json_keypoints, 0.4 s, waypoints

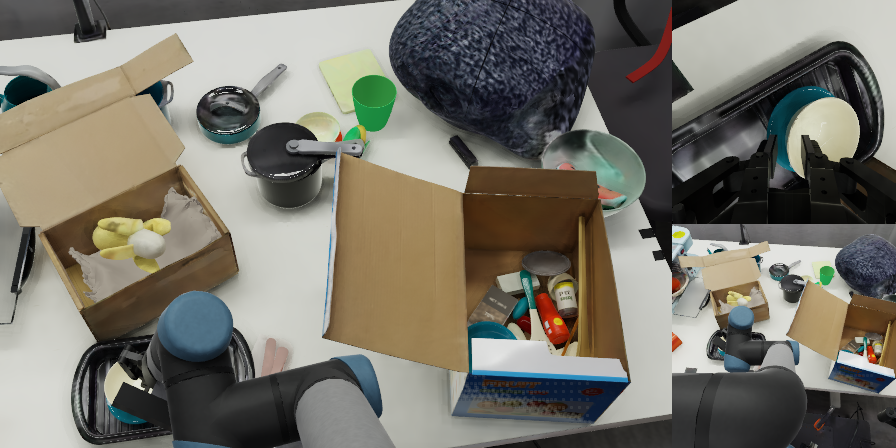R 407 262 55, 15 32 -94, 40 85 35, 22. Camera 3 67 1052, 54 -7 -84, -12 -99 0
{"arm": {"points": [388.4, 223.5, 167.2, 398.4, 243.9, 47.5, 415.2, 279.7, 62.4]}}

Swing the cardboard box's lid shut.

{"arm": {"points": [382.6, 211.0, 227.3, 383.4, 214.8, 100.5, 416.4, 284.2, 129.4]}}
